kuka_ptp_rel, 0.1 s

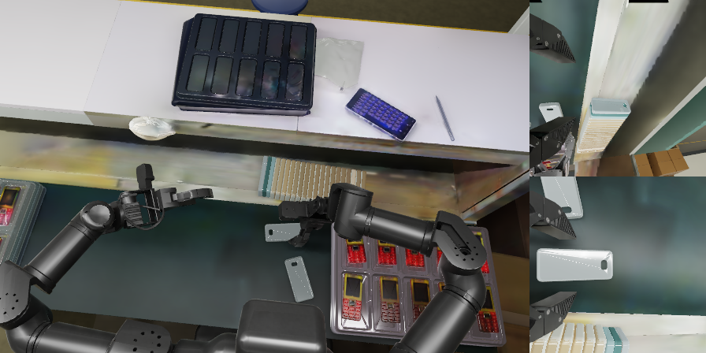R joints -96 -41 109 -110 -52 42 37, 415 -40 50, -5 34 -94, 99 15 0, 82. L joints -63 86 -73 -107 142 39 12, 462 245 137, 40 -63 -66, 6 -71 71, 84. Camera 59 33 1245, 41 2 -91, 10 -99 2

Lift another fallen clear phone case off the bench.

R: PTP_REL {A1 1.02, A2 0.86, A3 0.12, A4 0.85, A5 0.25, A6 -0.29, A7 -0.72}
R: GRIP(80.1)
L: GRIP(85.0)
